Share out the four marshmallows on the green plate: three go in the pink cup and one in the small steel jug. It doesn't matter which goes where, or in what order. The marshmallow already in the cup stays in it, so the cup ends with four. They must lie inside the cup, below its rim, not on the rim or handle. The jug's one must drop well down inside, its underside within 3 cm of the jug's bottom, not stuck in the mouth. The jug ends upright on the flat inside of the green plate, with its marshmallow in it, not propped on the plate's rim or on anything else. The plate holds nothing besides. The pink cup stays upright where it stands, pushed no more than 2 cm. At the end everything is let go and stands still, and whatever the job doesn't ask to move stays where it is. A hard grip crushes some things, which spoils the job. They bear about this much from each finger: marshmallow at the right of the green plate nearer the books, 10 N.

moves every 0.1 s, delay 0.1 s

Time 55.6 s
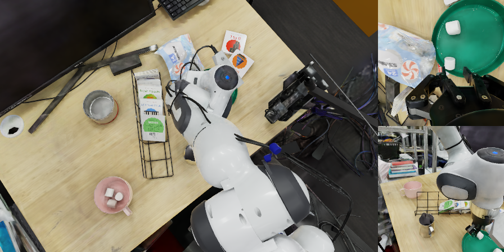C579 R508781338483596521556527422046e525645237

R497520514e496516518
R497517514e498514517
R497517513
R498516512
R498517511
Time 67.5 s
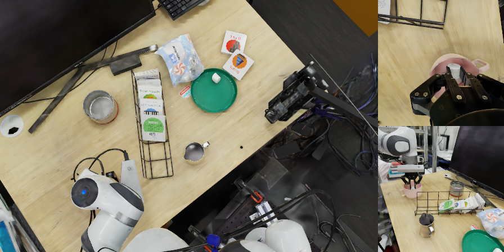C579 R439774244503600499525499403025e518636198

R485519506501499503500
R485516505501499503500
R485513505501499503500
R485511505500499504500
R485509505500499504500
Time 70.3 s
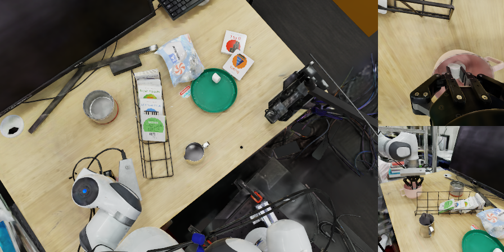C579 R435779245500600501526501403025e513640198

hold
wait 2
R500500500500500500508
R500500500500500500508
R500500500500500500505
hold
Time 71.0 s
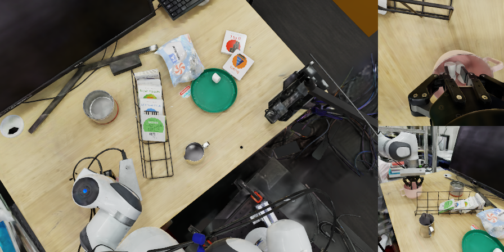C579 R435779245500600500526500403033e513640198

hold
hold
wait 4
R500485500
R500470500
R504448504500501500500
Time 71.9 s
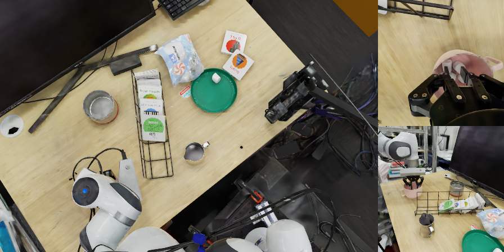C579 R435777246499600501526501403033e516638199

R508431507
R517438516499505499500
R524451524499508499500
R530467530500509499500
R526482524501508498500
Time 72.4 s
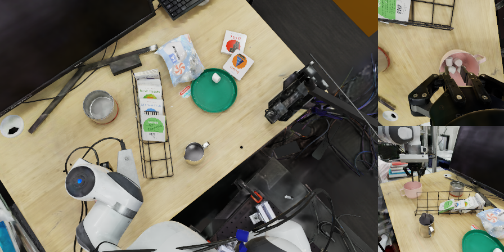C579 R439757253499600500522500403033e527631201

R526491525501508498500
R527496528501509498500
R530498534501510499500
R525498530501509499500
R525497531501509499500
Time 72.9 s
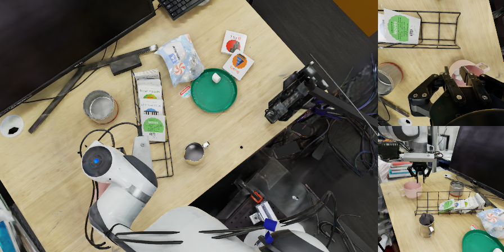C579 R450755263500600499513499401033e533629204

R525496533501509499500
R528497537501510499500
R523497532501509499500
R524497532501509499500
R525497533501510500500
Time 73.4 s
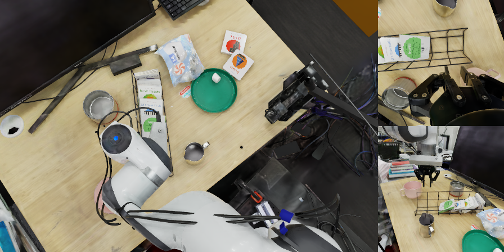C579 R459755274500600499502499400033e535629207

R528497537501511500500
R523497531501509500500
R523497532501510500500
R523497533501510500500
R525497537501512500500
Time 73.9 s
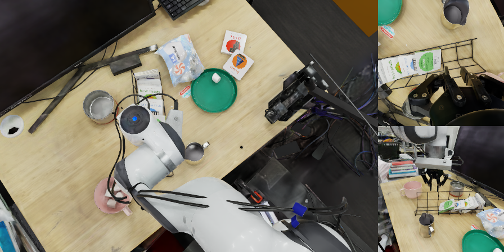C579 R469755286500600500490500400033e537628209

R520498532501510500500
R520498534501511500500
R520499536500511500500
R523499541501512499500
R519500538501510499500
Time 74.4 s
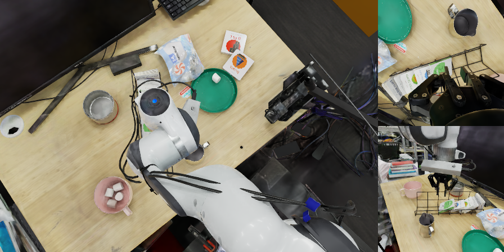C579 R480754296499600500477499403033e538629212

R519500540501510498500
R520500541500511498500
R523500545500512498500
R518501540501510498500
R519501541501510498500
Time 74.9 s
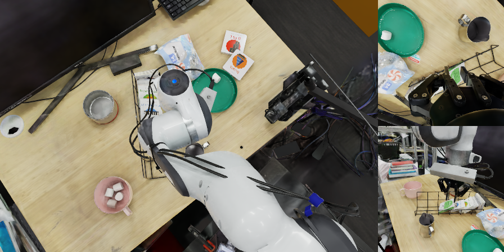C579 R490754308498600500464499407033e536630215

R520501542501510497500
R523501546500511497500
R519501540500509497500
R520501542500509498500
R521502543500509498500
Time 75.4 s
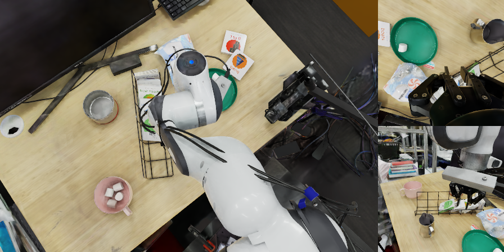C579 R499754319498600500453499412033e532633219

R524502546500510498500
R519502540500509497500
R520503541500509497500
R520504543500509497500
R523505547500509498500
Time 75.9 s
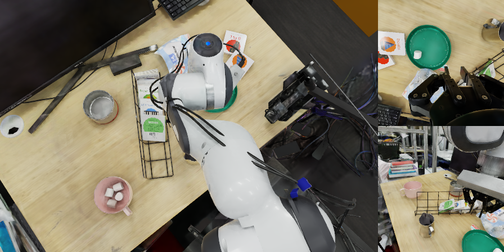C579 R509754331498600500442499418033e529637225

R519506541500507498500
R519511541500507498500
R518516541500508498500
R520520544500508498500
R515519538499506498500
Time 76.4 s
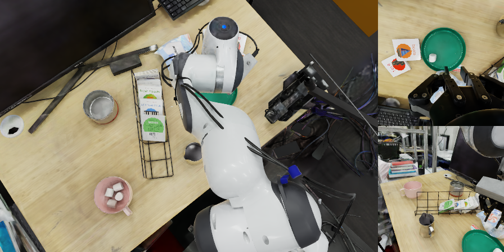C579 R519755343498600501434500425033e526642232

R512528534499506498500
R508534529499506498500
R505538525499505499500
R504537523499505499500
R502531521500504499500
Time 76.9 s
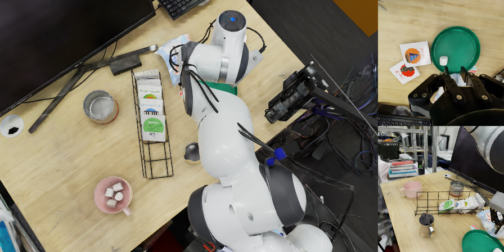C579 R525764350499600500428499431033e523649240

R500527519
R497524516
R496522514
R496521513
R496520513
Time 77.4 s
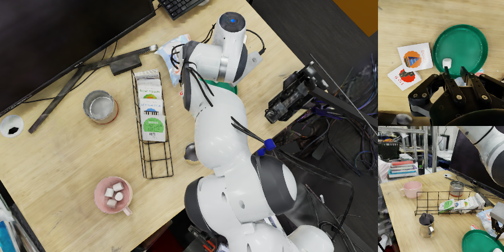C579 R526769351500600498426499432033e522654244

R497520513
R497520513
R497519513502501499500
R497516513
R497513513
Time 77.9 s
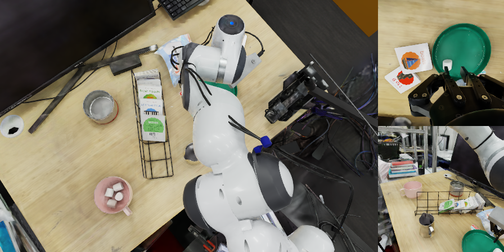C579 R526773351500600498426499432033e521655245

R496511513
R496510513
R497510511
R499508507
R499504504
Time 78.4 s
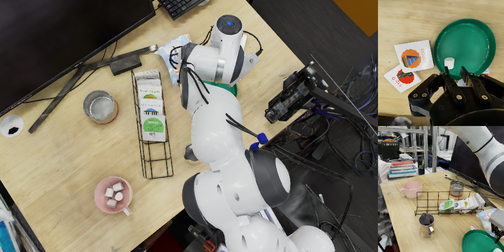C579 R525775354500600500426500432033e520657246

hold
R499498500
R499497499
R500498498
R501498497
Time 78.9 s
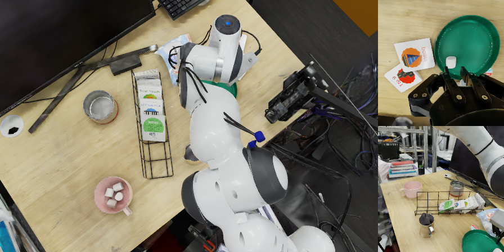C579 R525776355501600500426501433033e520659247

R501498497
R501499497
R501499497
R501499497
R501499497
R500499497
R500499497
R500498497
R500498497
R500498498
R500499498
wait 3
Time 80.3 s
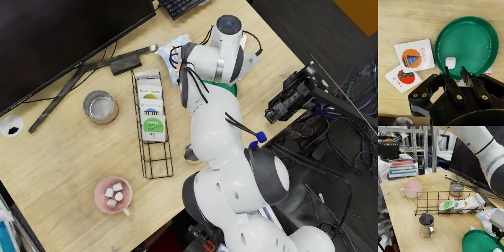C579 R525776354500600500425500433033e520658247

hold
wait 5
R501508501500499500509
R501516501500499500509
R501523502500499500507
R501528504
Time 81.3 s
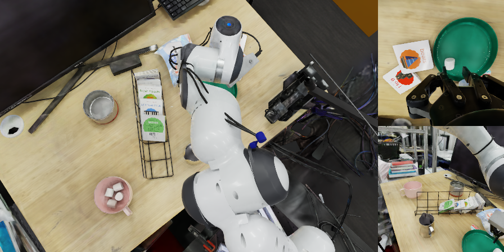C579 R525777353501600499426500433043e520659247

R501527507
R502526508
R501522509
R500520510
R500517510
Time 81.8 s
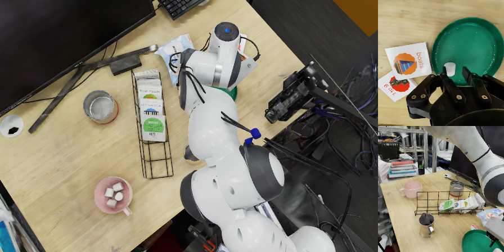C579 R526784352501600499426500432043e519661248

R499516510
R499516510
R499517511
R500515511
R500512511
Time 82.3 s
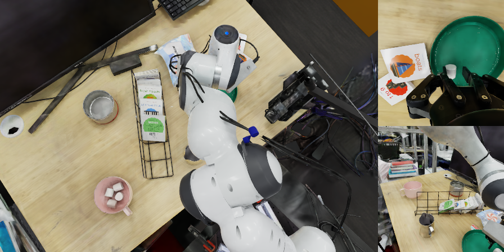C579 R526787352501600499426500432043e519663249

R499510511
R498508512
R498508512
R498508512
R499507510
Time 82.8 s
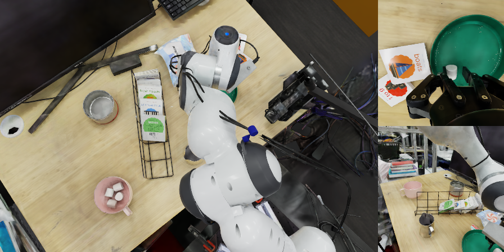C579 R526788353501600499426500432043e519664250

R500506507
R500503504
R499501502
hold
R499498499
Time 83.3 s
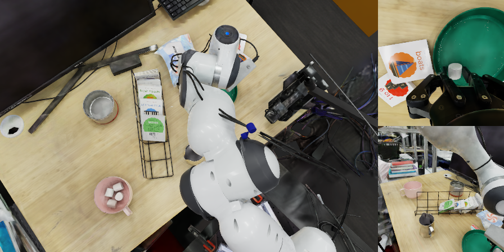C579 R526790355500600500426500432043e519666252

R500498498
R501499498
R501499498
R501499498
R501499498
R501499498
R501499498
R500499498
R500499498
R500499498
R500499498
R500499498
R500498498
R500498498
R500498498
R500498498500501500483
R500499499500500500482
R499499499500500500486
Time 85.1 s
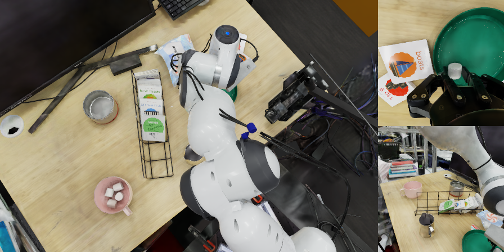C579 R526789355500600500426500433029e519665252

hold
hold
hold
hold
hold
hold
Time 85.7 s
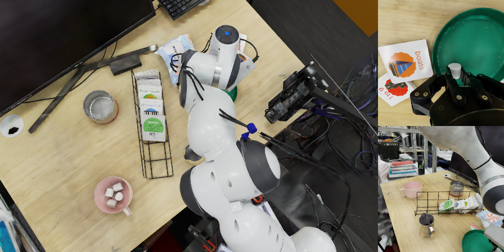C579 R525789354500600500426500432025e519664251

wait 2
R501485500
R501470500
R500452496
R499439490
R497440480
R496447473
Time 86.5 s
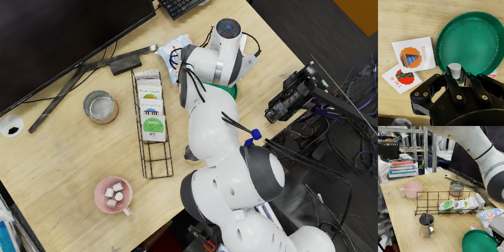C579 R525775355500600503427502432025e520659247

R497466476497501499500
R499483481497501499500
R502494488497501499500
R505499493498501498500
R505500496498501498500
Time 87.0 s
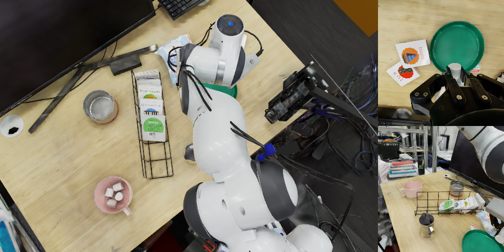C579 R523767350498600501426500432025e521651241

R504498498
R502497499
R501497500
R499497500
R499498501
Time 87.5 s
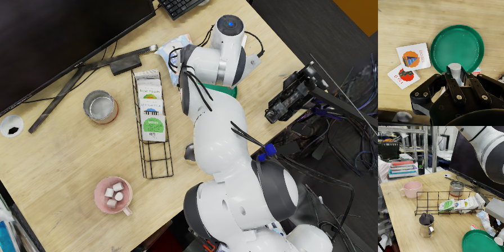C579 R524767349500600500426500433025e521651241

R499499502
R499500502
R499500502
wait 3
R501502501
R501502501
R501502501
R501502501
R501502501
R501502501
R501501501
hold
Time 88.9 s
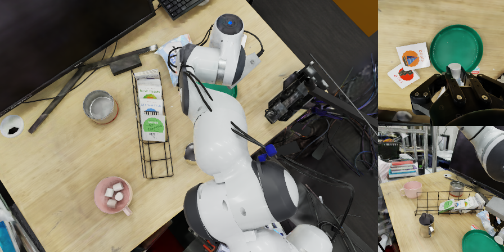C579 R524766349500600500426500433025e521651240

hold
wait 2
R497495489500495500500
R493490476500489500500
R489487462500482500500
R485484450500477501500
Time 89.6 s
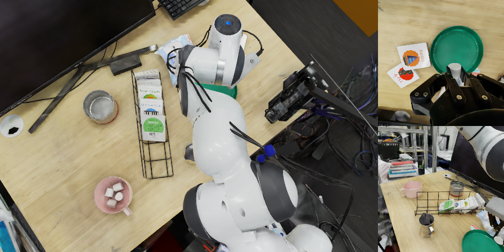C579 R523765347502600499431501428025e522649238

R487486454501481503500
R488488453501479504500
R490490451501477504500
R490493449502473504500
R487494447502472504500
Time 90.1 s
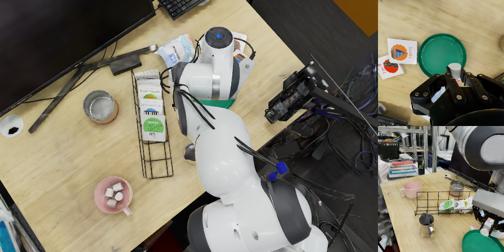C579 R519762333504600498451500413025e525641229

R486495446502471505500
R485496446501471505500
R486497447501470505500
R486497448501470505500
R486497448501470506500
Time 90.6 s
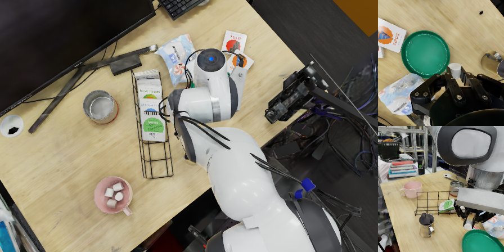C579 R515761318505600498484499401025e533633221

R485498448501470506500
R484498447501470507500
R483498446501470507500
R482498444500470507500
R480497442500470507500
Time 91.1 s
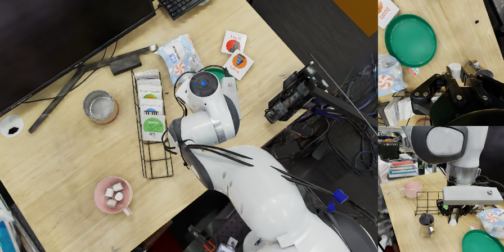C579 R512761303507600499518498402025e545628215

R482497455500478508500
R481498457500480508500
R483499460500482508500
R484500461501483507500
R484500463501484506500
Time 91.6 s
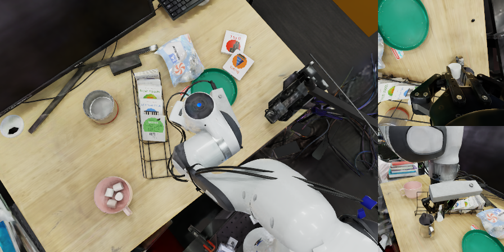C579 R508761291505600499540497408025e555625212

R486500471501488506500
R487501475500491506500
R488503479500493506500
R489505480500493506500
R489506480501493506500
